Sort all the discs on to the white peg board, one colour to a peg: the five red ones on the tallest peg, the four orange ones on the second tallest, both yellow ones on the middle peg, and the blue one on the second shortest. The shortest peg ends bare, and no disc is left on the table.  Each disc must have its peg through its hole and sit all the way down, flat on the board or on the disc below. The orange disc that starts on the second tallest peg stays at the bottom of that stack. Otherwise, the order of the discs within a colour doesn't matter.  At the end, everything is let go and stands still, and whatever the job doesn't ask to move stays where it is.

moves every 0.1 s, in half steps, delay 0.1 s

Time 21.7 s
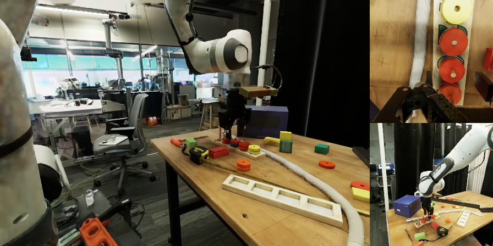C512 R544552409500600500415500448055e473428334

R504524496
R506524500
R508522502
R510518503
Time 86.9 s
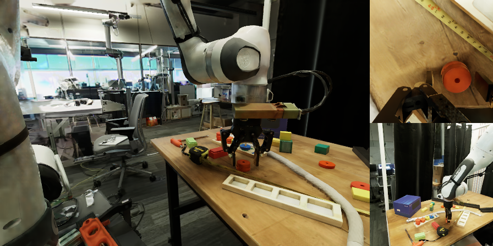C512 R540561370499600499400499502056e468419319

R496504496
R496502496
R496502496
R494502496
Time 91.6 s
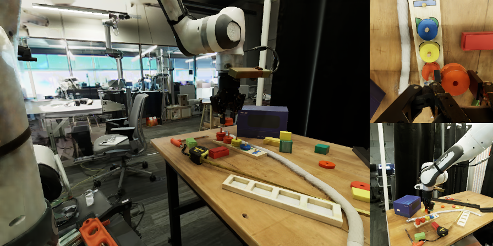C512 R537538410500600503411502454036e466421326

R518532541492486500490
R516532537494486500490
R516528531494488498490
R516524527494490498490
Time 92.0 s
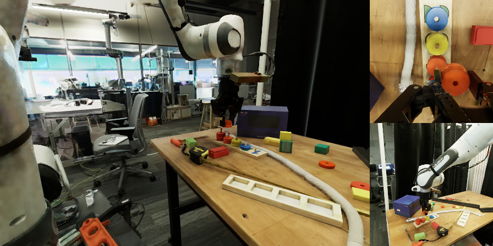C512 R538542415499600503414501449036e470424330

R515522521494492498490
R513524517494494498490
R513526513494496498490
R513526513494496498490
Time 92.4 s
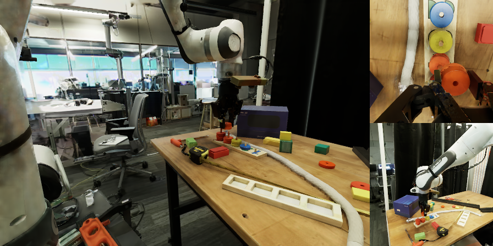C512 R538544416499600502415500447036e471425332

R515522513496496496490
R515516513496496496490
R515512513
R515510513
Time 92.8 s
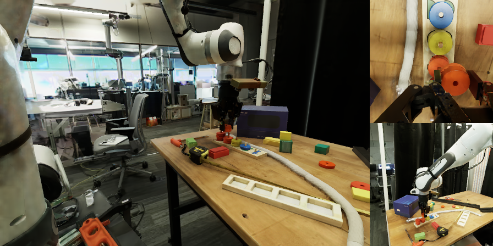C512 R538545416498600501415499447036e472426332

R515510513
R515510513
R513510513
R511508509
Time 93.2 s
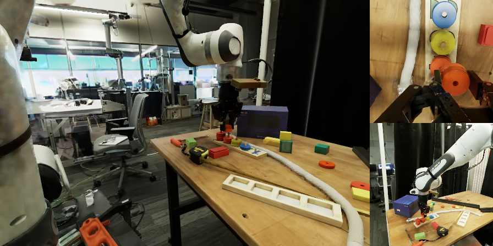C512 R538546417499600501416500445036e472427333

R508504504
R506500500
R502498496
R500496496
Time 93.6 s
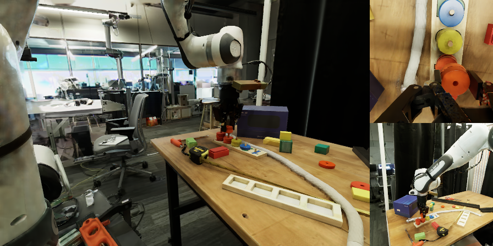C512 R540547418500600500417500445036e473428334

R496496496
R496496496
R496496496
R496496496
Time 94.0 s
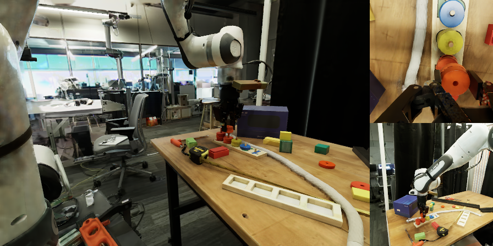C512 R540547419500600500416500445036e473428335

R498496494
R498496494
R498496494
R496496496
R496496496
R496498496
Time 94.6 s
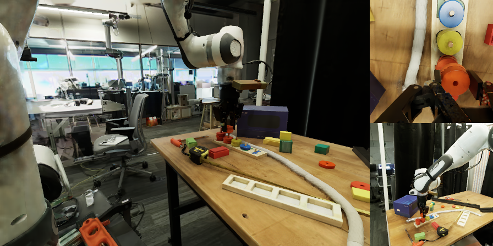C512 R540547418500600500416500445036e473428334

R496498496
hold
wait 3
R500504502
R504508506
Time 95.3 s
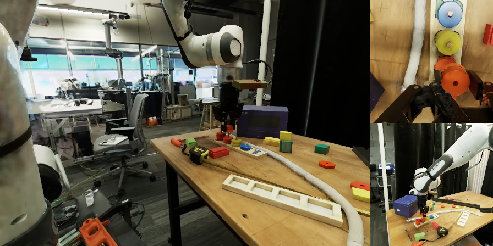C512 R540547418500600500416500445036e473428334

R504508506
R504508506
R504508506
R504508506
R504508506
R504510506
R504510506
R504508506
R506506508
R506504508
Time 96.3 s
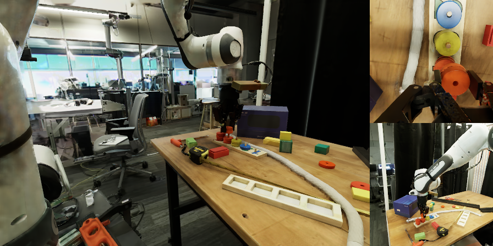C512 R539548418500600499416499445036e473428335

R506502508
R506500508
R506500508
R504500506
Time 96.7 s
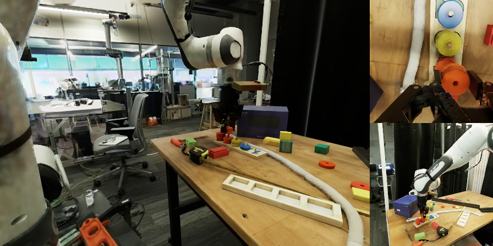C512 R540548418500600500416500445036e474428335

R502502504
hold
hold
R500502498
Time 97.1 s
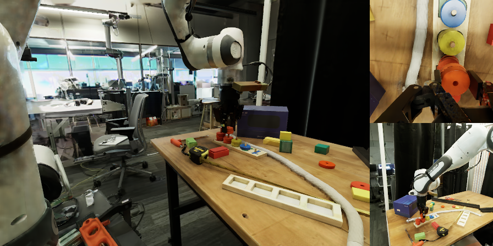C512 R540548419500600500416500445036e474429335

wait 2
R500504498
R500506498
R502508496
R502508496
R502508496
R502508496
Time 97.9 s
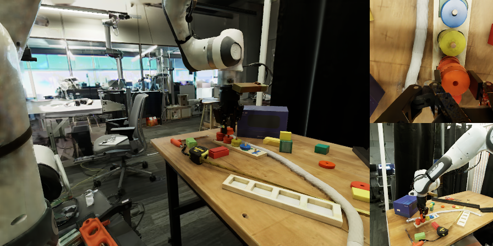C512 R540549419500600500416500445036e474429336

R502508496
R500508496
R500508496
R500510494
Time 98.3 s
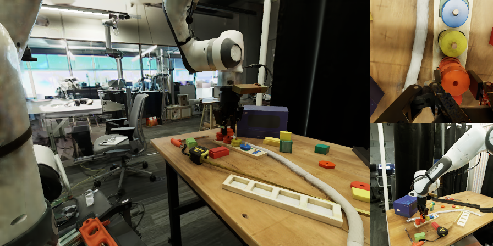C512 R540551419500600500416500445036e475430336

R500512496
R500514496
R498516494
R496520494
R496520494
R496520494
R496520494
R496520494
R496520494
R496520494
R496520494
R496520494
R498514494
R498508496
R500502496
R500496498
R500496498
R500494496
R500492496
R500492496
R500492496
R500494494
R500496494
R500496494
R500496494
R500498494
R500498494
R500500494
R500500494
R500500496
R498502496
R498502496
R498504496
R498504496
R498506496
R498508496
R498508496
R498512496
R496516496
R494518494
R494520494
R496518496
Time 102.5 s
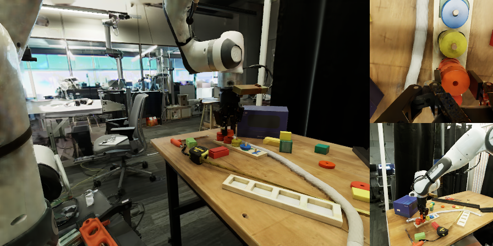C512 R540551418500600500416500446036e475430336

R496516498
R498514500
R498512500
R498512500
R498512500
R498512500
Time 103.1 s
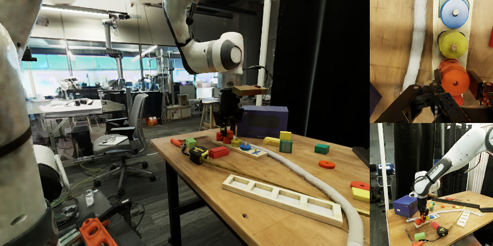C512 R540552418500600500416500445036e475430336

R498508500
R500504502
hold
hold
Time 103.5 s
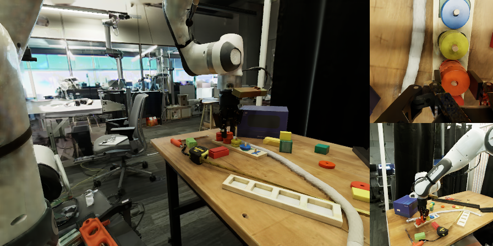C512 R540553418500600500416500445036e475430336

R500500502500500500519
R500500502500500500520
R500500502500500500520
R500500502500500500514
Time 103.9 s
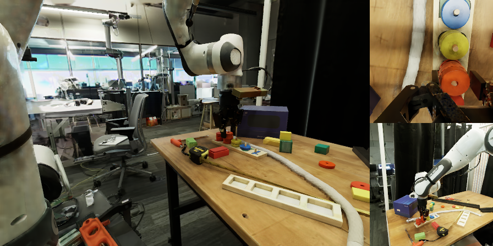C512 R540553418500600500416500445050e475430336

R500498500500500500505
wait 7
R498484500
R498470498
R504446492
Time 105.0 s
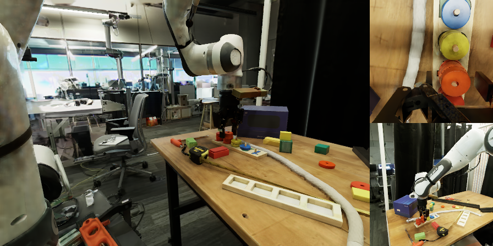C512 R540553418500600500416500445056e475429336

R509426485
R528428466498502502500
R545436447
R556450437496502504500
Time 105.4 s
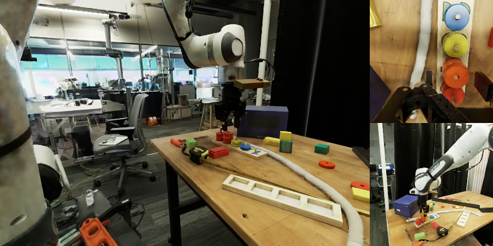C512 R544544416502600501415503447056e474427333

R564468430496500506500
R566480430498500506500
R566486434498500506500
R543490453498498508500
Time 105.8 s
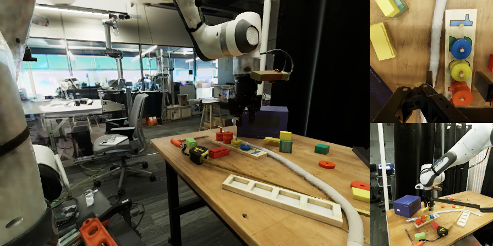C512 R556540406503600501414503449056e475426329

R544492457498498508500
R548496457498498508500
R559498450500498508500
R546502463500498508500
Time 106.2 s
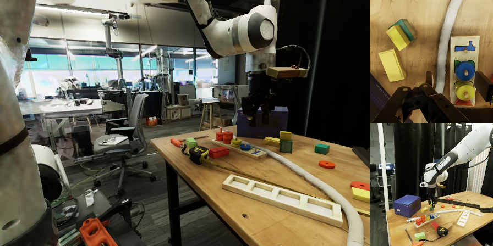C512 R563539399504600500413503450056e477427328

R552504461501498510500
R554506461501498510500
R563504454501498510500
R548504467500498508500
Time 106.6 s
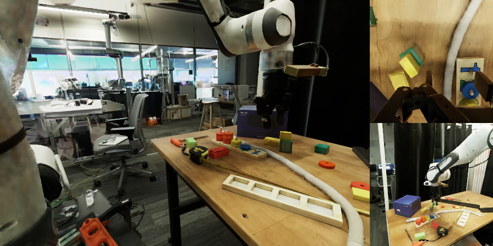C512 R573539391504600500413503451056e480428326

R552504465500500508500
R554506463503500510500
R564506456503498510500
R550506467503498510500
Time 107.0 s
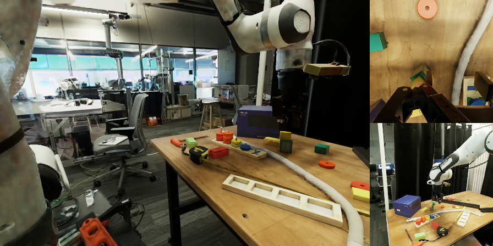C512 R581539384504600499412503453056e484430325

R554510465502498508500
R556516465502498508500
R560518462502498508500
R548516471503498510500
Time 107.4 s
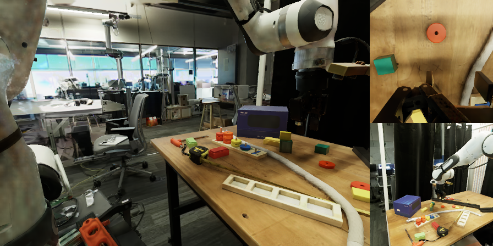C512 R590540376504600499411503454056e488433324

R543524477503498510500
R533530486503498510500
R527532490502496508500
R524532493502496508500
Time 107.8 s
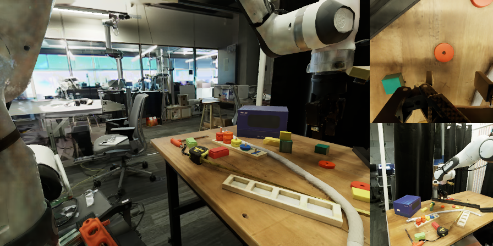C512 R596543372503600499411503455056e492436323

R520526493502496508500
R516520497502496508500
R512520501502496506500
R508520504504496506500
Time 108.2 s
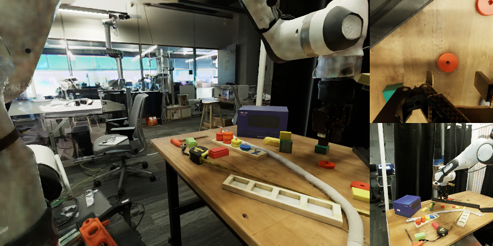C512 R599547370503600499411502455056e495439324

R504522506504496506500
R504524506504496506500
R506520506504496506500
R506514508504496504500
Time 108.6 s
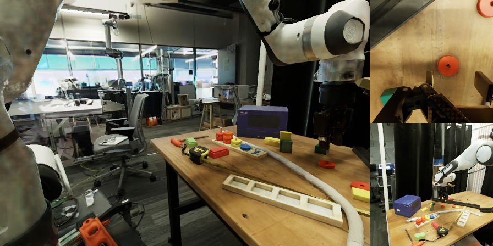C512 R598549369502600498411501455056e496440324

R506510508504496504500
R507506510504496504500
R507504510504496504500
R506504508504496504500
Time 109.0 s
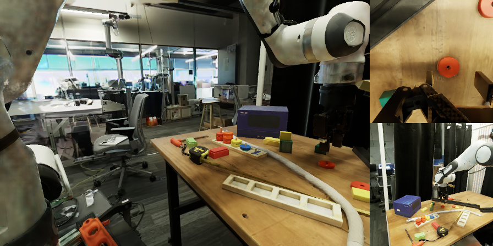C512 R599550370501600499411501455056e496441324

R504506506
R502504502
hold
R496500500
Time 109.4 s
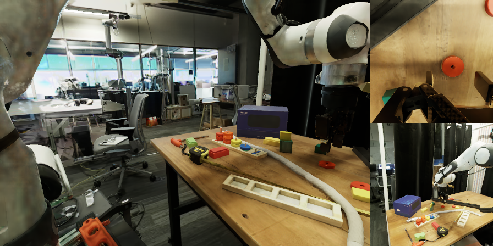C512 R600551370501600500411501454056e497442324

R494498500
R496498500
R496498500
hold
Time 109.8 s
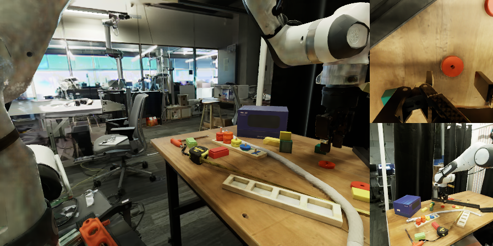C512 R600551370500600500411500454056e498442324

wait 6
R496510496
R494522496
R492534494
R492544496
